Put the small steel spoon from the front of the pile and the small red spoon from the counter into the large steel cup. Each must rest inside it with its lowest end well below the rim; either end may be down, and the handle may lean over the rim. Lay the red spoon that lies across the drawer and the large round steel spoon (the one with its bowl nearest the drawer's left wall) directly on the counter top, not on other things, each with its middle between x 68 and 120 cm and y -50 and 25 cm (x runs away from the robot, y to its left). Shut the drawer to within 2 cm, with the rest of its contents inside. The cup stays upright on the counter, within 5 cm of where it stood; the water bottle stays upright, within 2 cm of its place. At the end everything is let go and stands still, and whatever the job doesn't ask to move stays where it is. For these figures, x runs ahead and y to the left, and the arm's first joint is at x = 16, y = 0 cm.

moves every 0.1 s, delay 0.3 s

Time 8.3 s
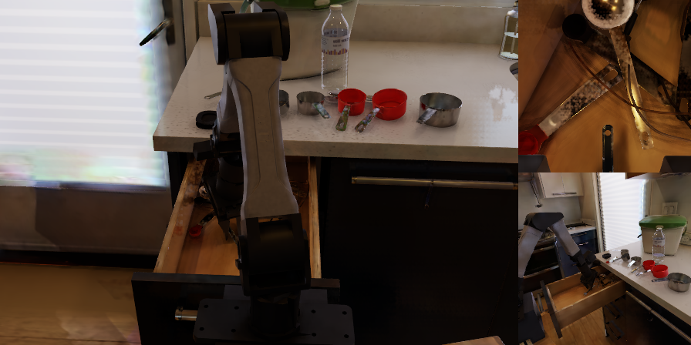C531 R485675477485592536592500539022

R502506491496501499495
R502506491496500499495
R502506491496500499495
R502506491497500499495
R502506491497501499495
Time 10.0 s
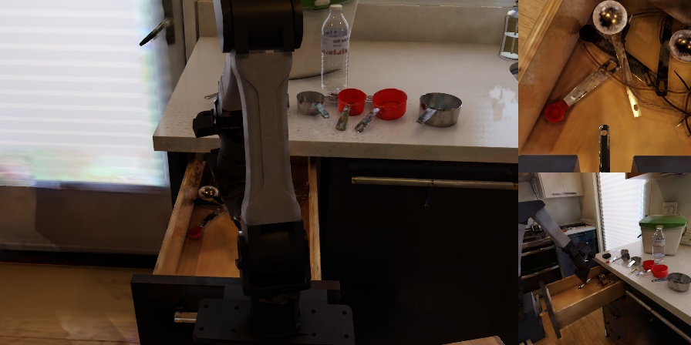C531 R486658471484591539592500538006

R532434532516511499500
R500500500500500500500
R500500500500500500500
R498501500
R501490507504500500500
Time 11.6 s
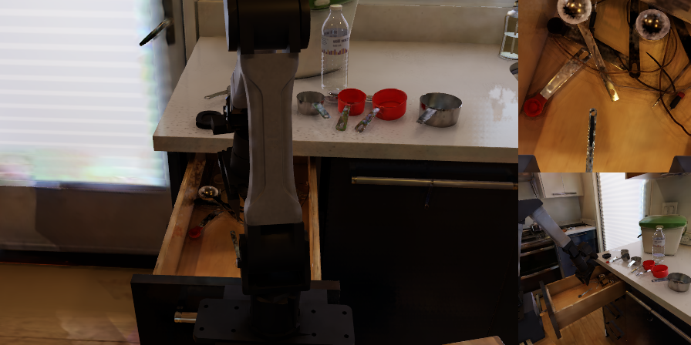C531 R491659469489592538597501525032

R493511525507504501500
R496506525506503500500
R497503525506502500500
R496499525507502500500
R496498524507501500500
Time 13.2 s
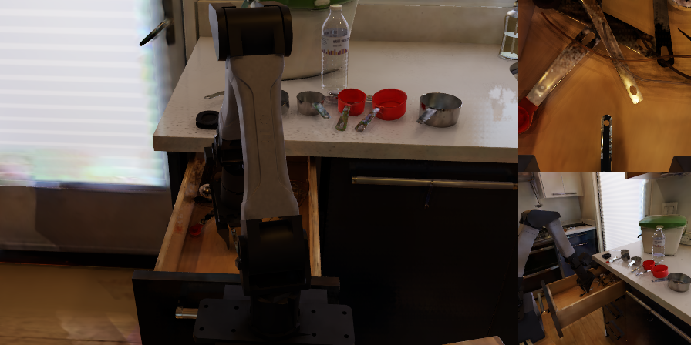C531 R487675470492592538598500521032

R500505494
R500505494
R500505494
R500505494
R500505494
R500505494
R500505494
R500505494
R500505494
R500505494
R500505494498500500495
R500505494498500500495
R499505494498500500492
R499505494498500500492
R499505494498500500492
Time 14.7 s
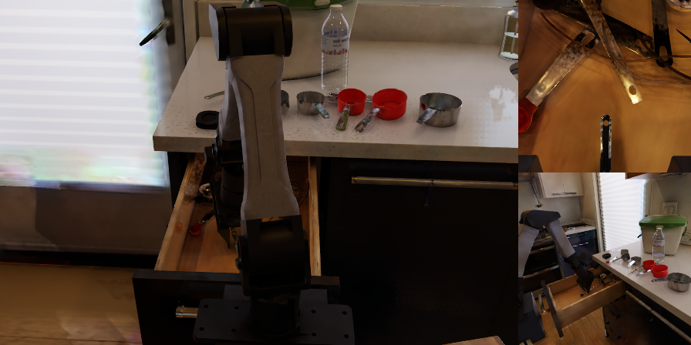C531 R487675470492592539598500521029

R499502494498500500492
R500502494498500500495
R500502494498500500492
R500502494498500500495
R498502494498500501495
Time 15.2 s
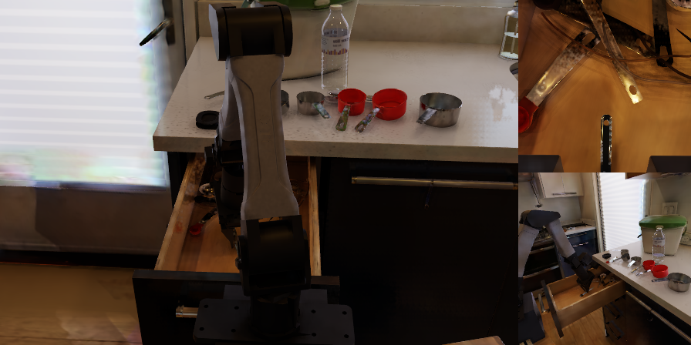C531 R487675470492592539598500521013

R499502494498500500495
R500502494498500500495
R500502494498500500495
R499492496501500500506
R499483498504500501500
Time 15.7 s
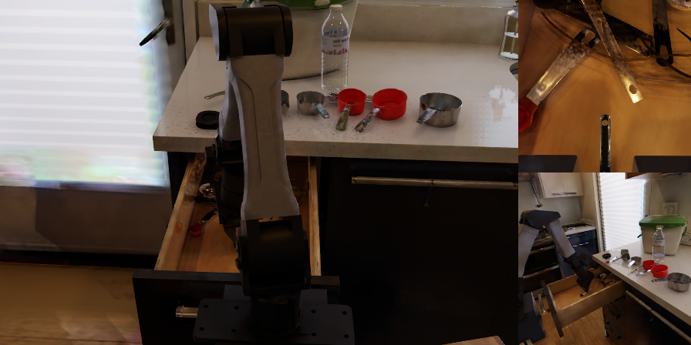C531 R487675470492592539598500521007

R500467497508500501500
R499451500512500502500
R500431511514501502500
R500418523515501502500
R511415529515504501500
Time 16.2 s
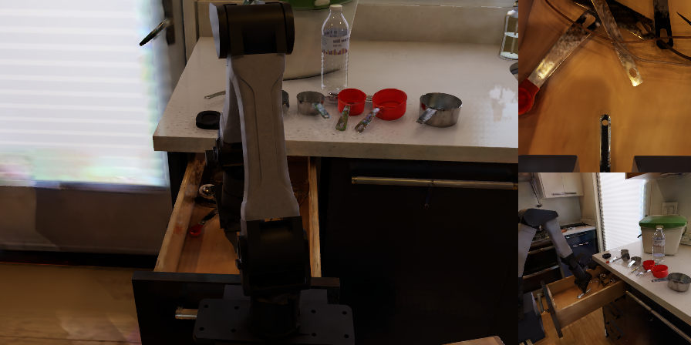C531 R488673464492592537598500521007

R524418526513507500500
R538425526512510498500
R546430527513512497500
R546439527513511497500
R545446528513509496500
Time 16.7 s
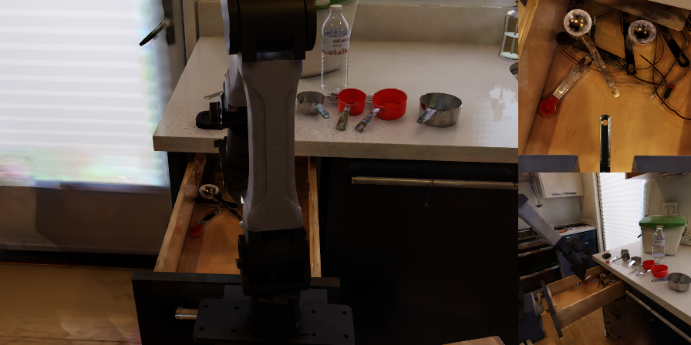C531 R491648467492587549599500516007

R542452529513508496500
R540455531514507496500
R540456533515506495500
R541458534516506495500
R542459536515506495500
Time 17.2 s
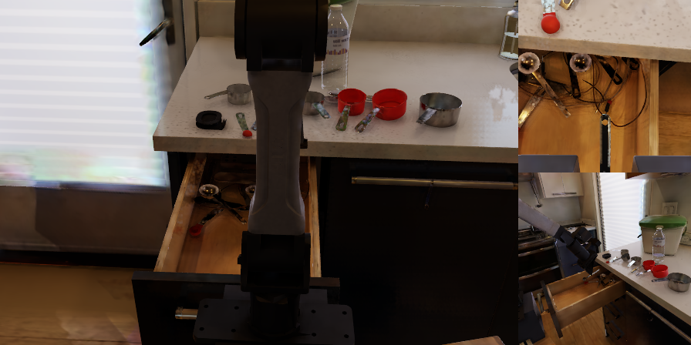C531 R508635473502583555600498500007

R542461537515506495500
R542463538515506495500
R542464537515506495500
R543464537516506495500
R544462539516506495500
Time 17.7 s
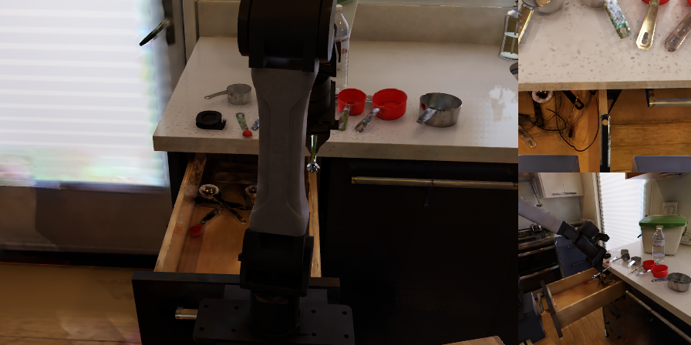C531 R523627480511578561599495488007

R544460540517506494500
R544459540517506494500
R544459539517506494500
R545459538516506494500
R546460538516507494500
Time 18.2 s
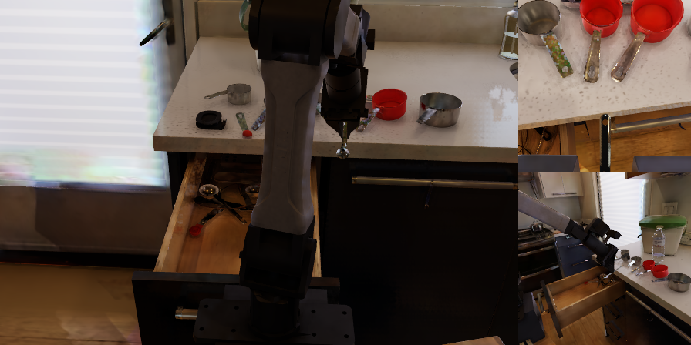C531 R538624488520574565597494477007

R546460537516507494500
R546461537516507494500
R547462536516508494500
R547463536516508494500
R548464535516509493500
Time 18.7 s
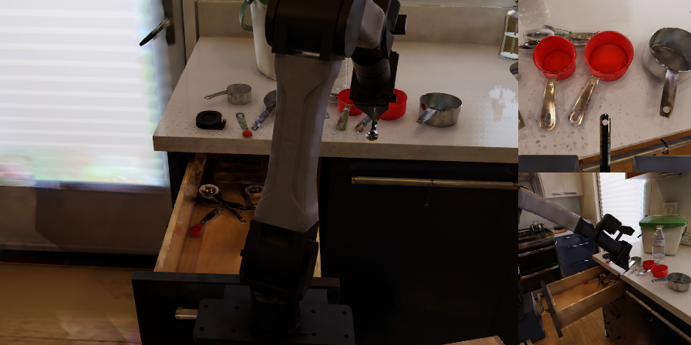C531 R553619497528567569594493468007

R549464535516509493500
R549465534516509493500
R537465527514507494500
R534466524513507494500
R531466522513506494500
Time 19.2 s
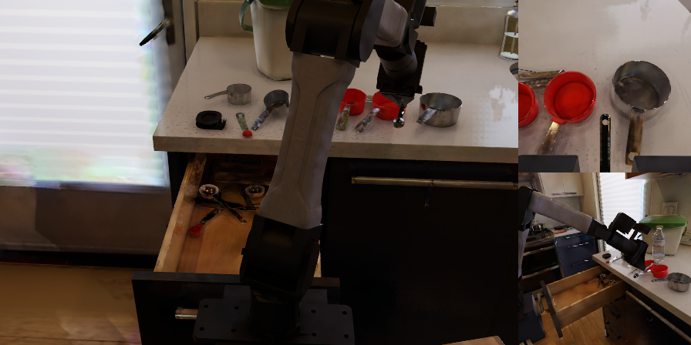C531 R568617507536560571591494459007

R533466523513507494500
R530468521512506494500
R529468517511506494500
R526468516511505494500
R523467515511505494500
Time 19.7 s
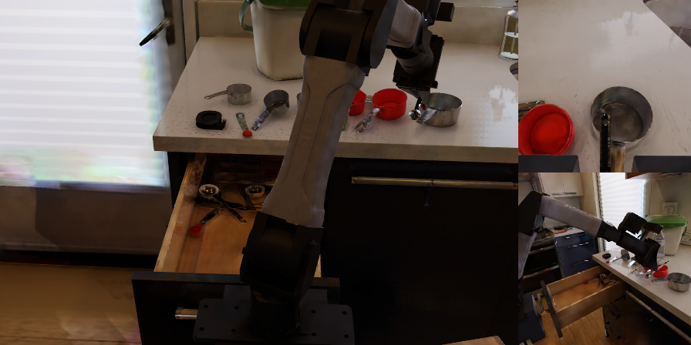C531 R577616513541555572588496453007

R520468514510504494500
R520468513510504494500
R520468513510504494500
R521469513510504494500
R520469512509504495500
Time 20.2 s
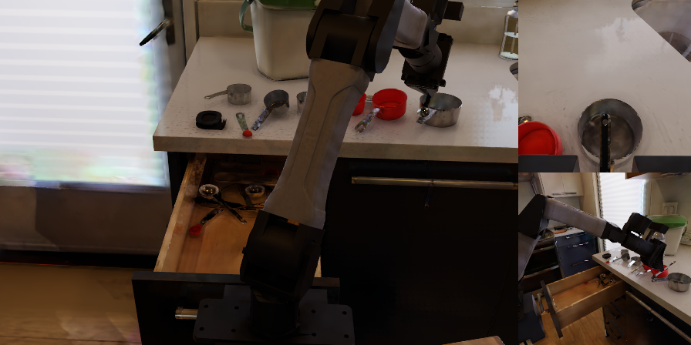C531 R582615516544553572586496450007

R518469511509503495500
R515469509509503495500
R513471508508502495500
R512472508508502495500
R512472507508502495500
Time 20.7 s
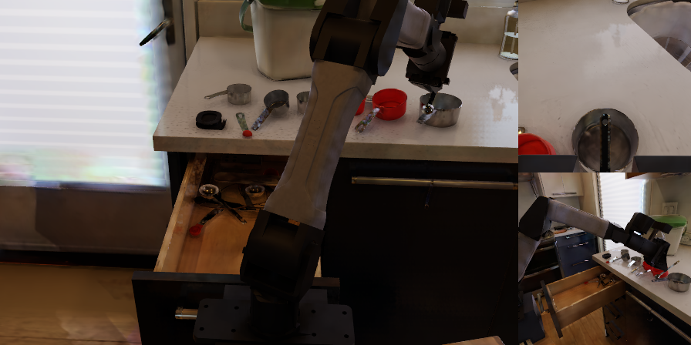C531 R584615517546552572585497448007

R511474507507502495500
R509479505506502496500
R504486503504501498500
R501493501
R499497500
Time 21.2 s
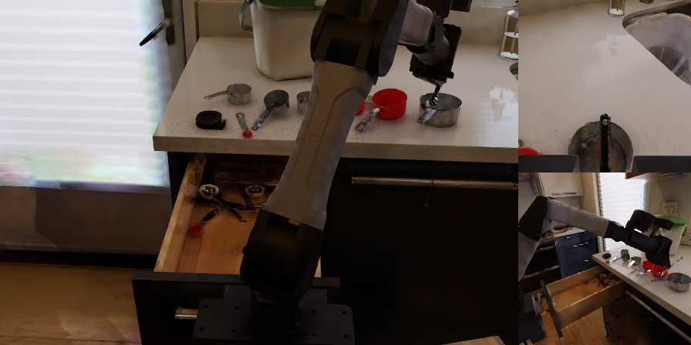C531 R587610519548547574585497447007

R499497499
R499497499
R499498499
R499498499
R499498499
R499498500
R499498499
R499498499
R499498499
R505497508503500497500
R511497518506500495500
R519497530511500492500
R525501540514500490500
R525514539512500491500
R519532529506500495500
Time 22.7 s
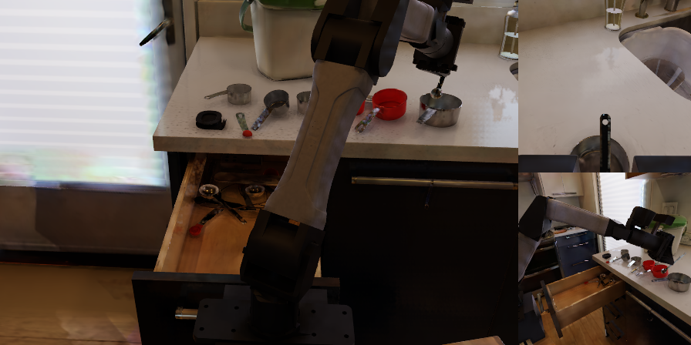C531 R589605522551541576584497446007

R514540521502500497500
R509532512
R506531507498500499500
R504529504498500500500
R504526504
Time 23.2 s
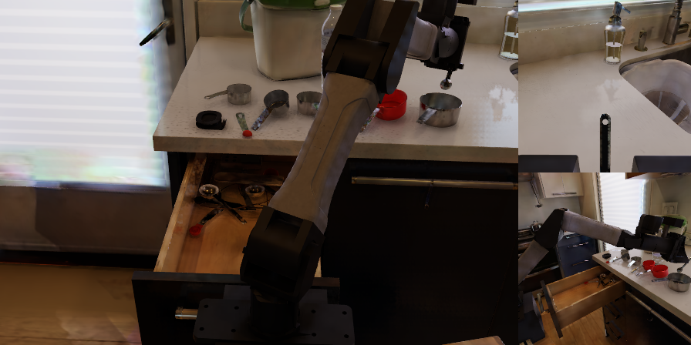C531 R596608533553527580584497445007

R503531503497500500500
R502534503496500501500
R502534502496500501500
R502532502496500501500
R501531502496500501500
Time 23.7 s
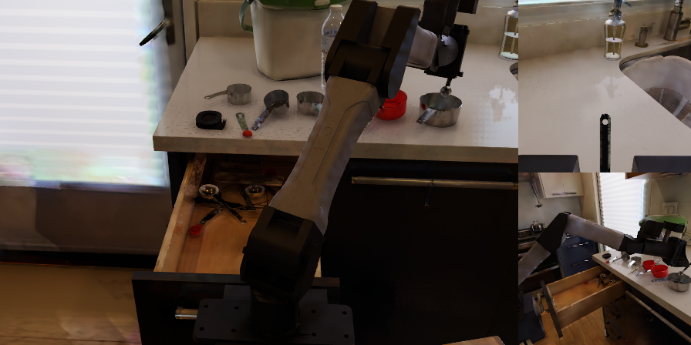C531 R597612534553527580584497445007

R501531501496500501500
R501532501496500501500
R501530501496500501500
R501529501496500501500
R501528501496500501500
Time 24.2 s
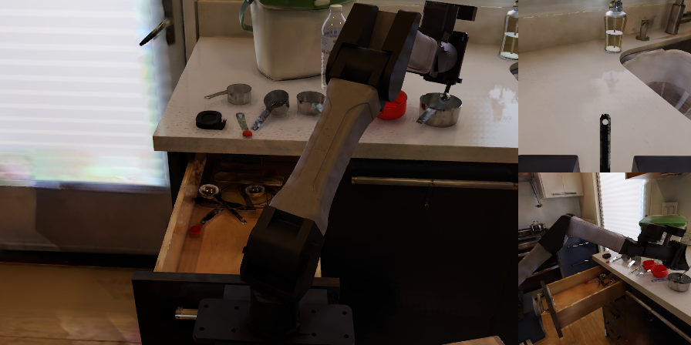C531 R597615534553529580584497445007

R501526501497500501514
R501525501497500501512
R501525500497500500508
R501525500497500500500
R501525500497500500500
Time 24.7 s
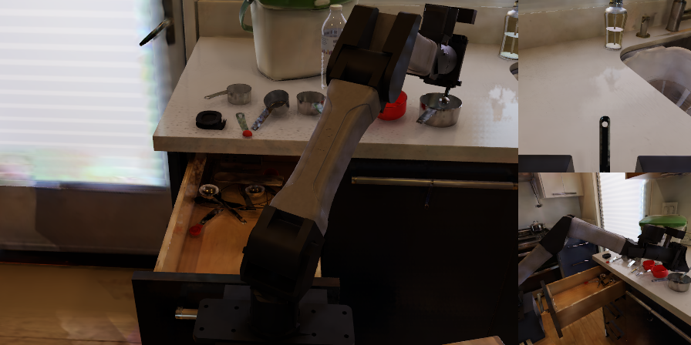C531 R597617534553530580584497445016

R500524500496500501500
R500518499497500501500
R500508499
R500498500
R500495500
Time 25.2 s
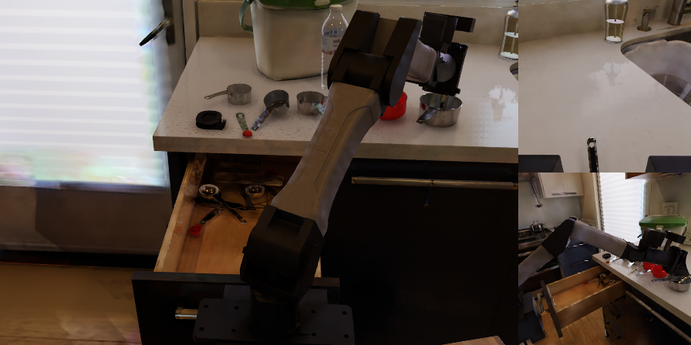C531 R597622534553532579584497445017

R500495500
R500495500
R500495500
R500495500
R500495500
R500495500
R500496500
R500496500
R500496500
R500496500
R499482500502500498500
R499469499503500497500
R499448498506500496500
R498429497509500494500
R484443490508497496513
R471467483505494497513
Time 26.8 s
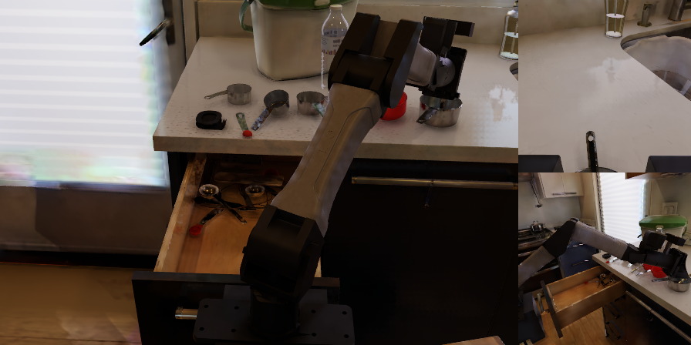C531 R597622534553532579584496445017

R462495479502491500506
R459510481501489500500
R454511484502487500500
R451503487504486499500
R451491488506486498500
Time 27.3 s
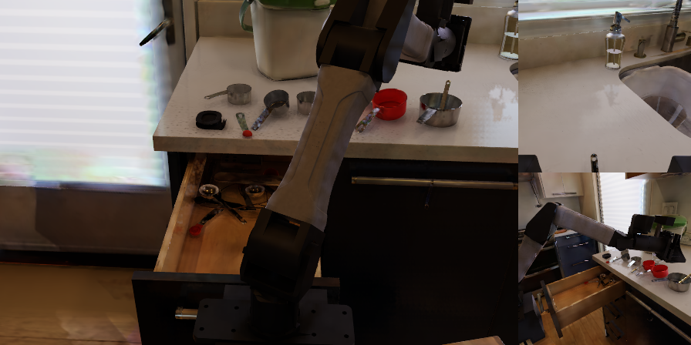C531 R592605527552523582585497447031

R452483489508486497500
R454483487508486497500
R454488486507486498500
R453493486506486499500
R452497486505487499500
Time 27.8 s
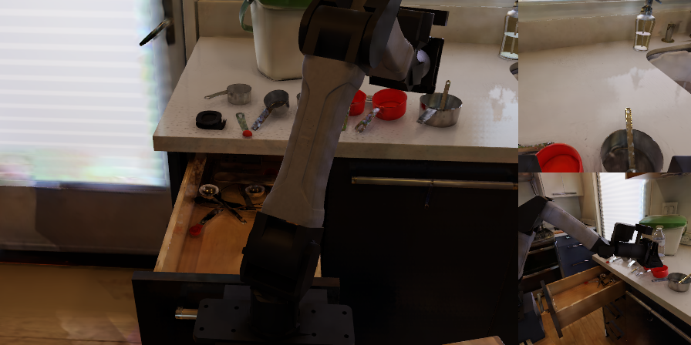C531 R575611518541525588591498459031

R450500487504487499500
R450501487504487499500
R451501488505487499500
R451503489505487499500
R451504491505487499500
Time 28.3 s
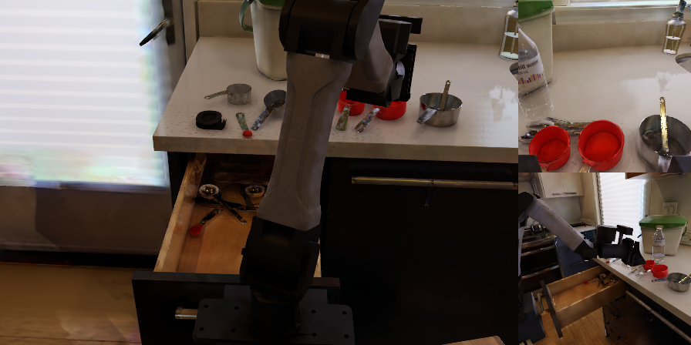C531 R559611511528522593596500471031

R451505492505488499500
R451505493505488499500
R451506493505489499500
R453506493505489499500
R453506493504489500500
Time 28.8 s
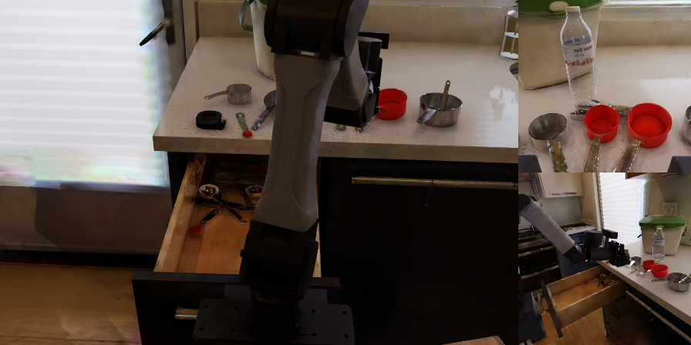C531 R541616506516520597599500484031

R453506492504490500500
R454506492505490500500
R453508491505490500500
R455510491504491500500
R457513491503491501500
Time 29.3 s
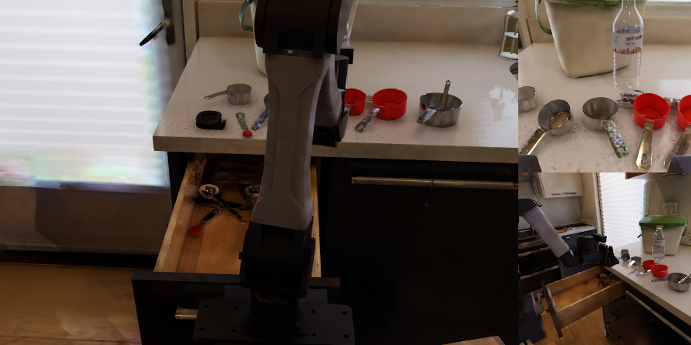C531 R524621503503518598600500497031

R470513493501494501500
R475517493500496501500
R477517493500496501500
R475519492499496502500
R476520492498496502500
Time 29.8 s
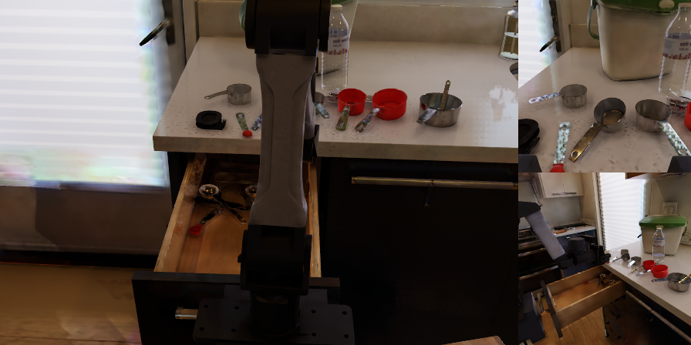C531 R507622501491513599600499510031

R481517492498497502500
R485515493499498502500
R487515493498498502500
R490515494498499502500
R490515494497498502500
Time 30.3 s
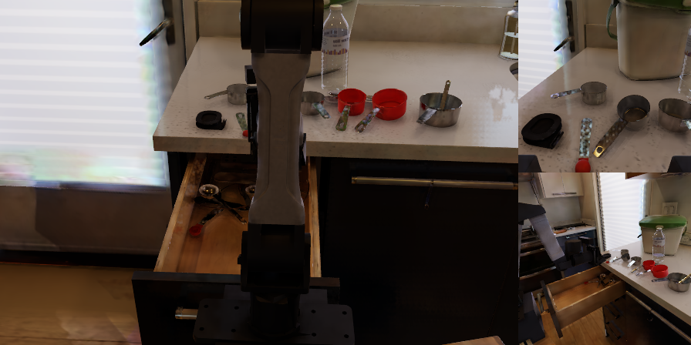C531 R500624500486511598599498515031

R489516493497498502500
R488517492497498502500
R488517492497498502500
R492516493496499502500
R495514494497500502500
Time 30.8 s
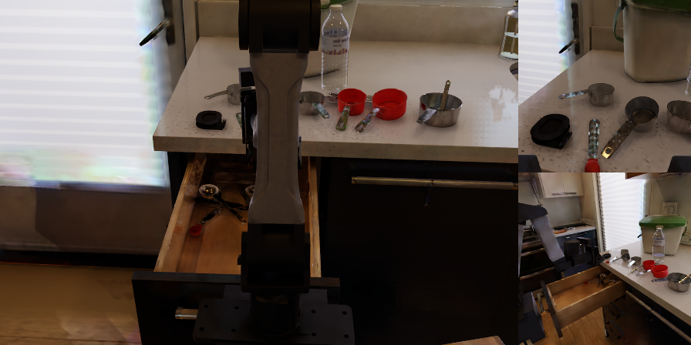C531 R497625499484510598599498516031

R497513495497500502500
R496513494497500502500
R496514494496499502500
R496513495496499502500
R498508497
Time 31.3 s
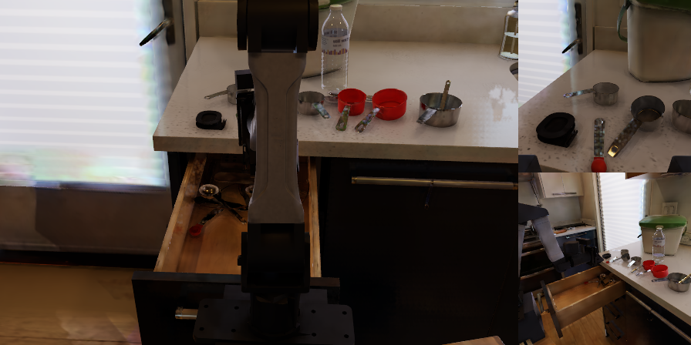C531 R495625499483509598599498517031

R498504499
R498502499
hold
hold
hold
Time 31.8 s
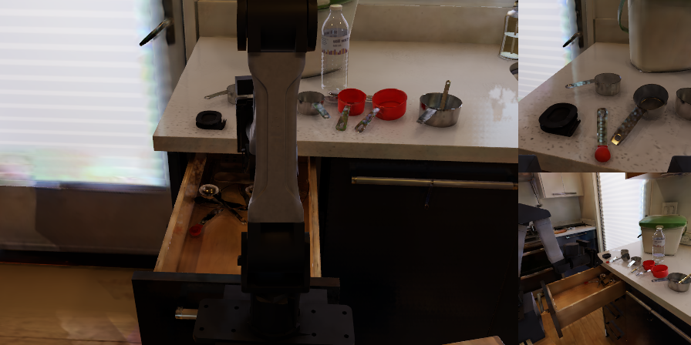C531 R495629498483512598599500517031

hold
R498500511
R496501521502500499500
R493500536
R491499545504499500500
R493497543504500500500
R496499532
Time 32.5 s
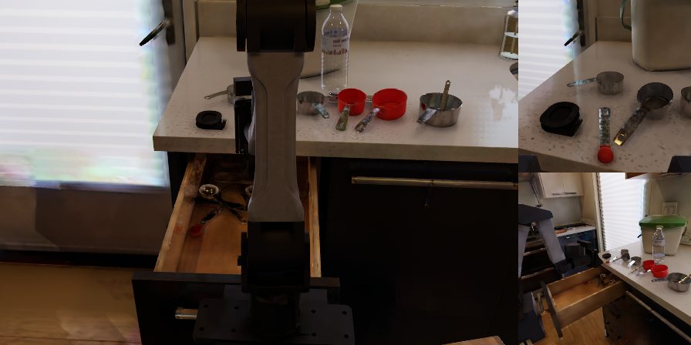C531 R493630500482512598598500518031

R498502521
R499508512497501499500
R500513507496501499500
R501517503495501499500
R502517502495501499500
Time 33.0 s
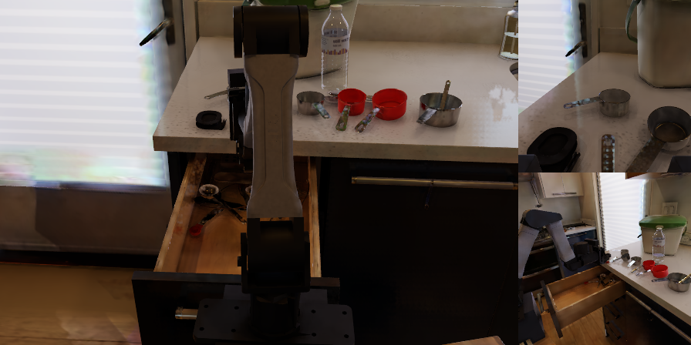C531 R490629513481507598598499520031

R502514502496501499500
R502511502497501499500
R502506503
R502503504
R502502504499501500495
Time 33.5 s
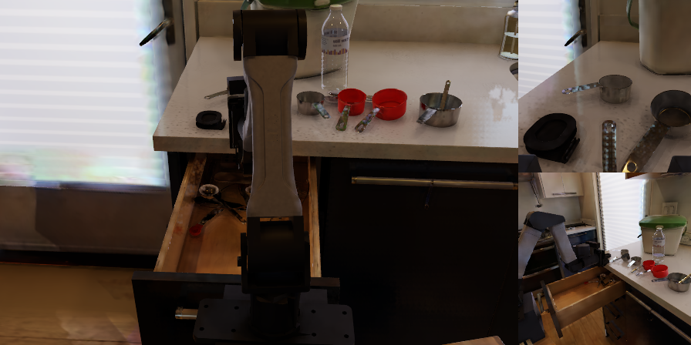C531 R490635513481512597598500519031

R501502504499501500495
R501502504499500500491
R501502504499500500491
R501502503499500500495
R501502502499500500492
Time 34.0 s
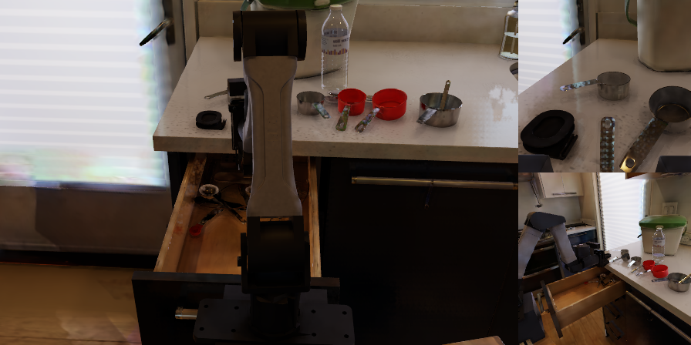C531 R490636513482512598598500519023

R501502500499500500495
R501502500499500500495
R501493501501500500495
R500484503503500500505
R499480494
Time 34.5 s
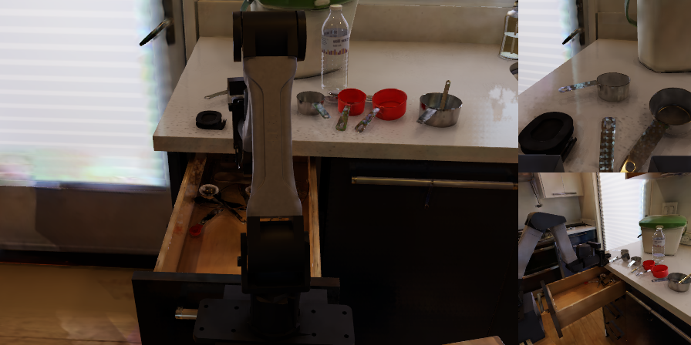C531 R490636514482512598598500518017

R499475485
R502459482
R505443484504500500500
R517432495504502500500
R527432500502504500500
R538452502497506500500
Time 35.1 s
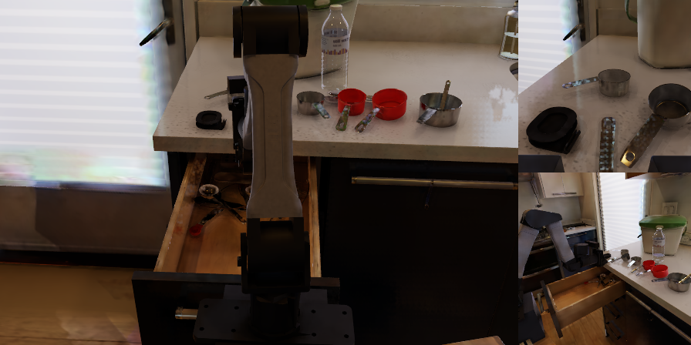C531 R490633510482515597598500518017

R540468504493507500500
R537480505491506501500
R535484504491506501500
R536482504492506501500
R537477504494506501500
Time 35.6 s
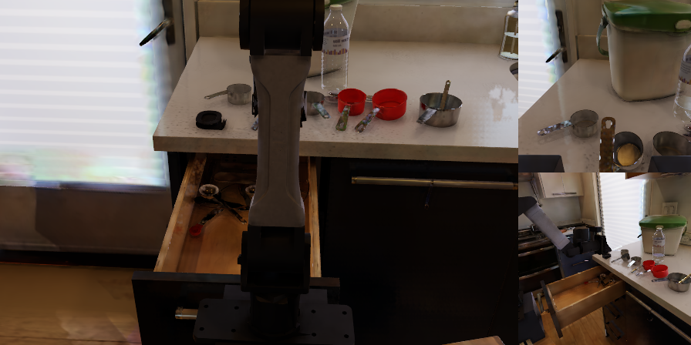C531 R503612512490514598599501510017

R538473505495506501500
R539472505496507500500
R539474504496507500500
R540478503495507500500
R540483502494507500500
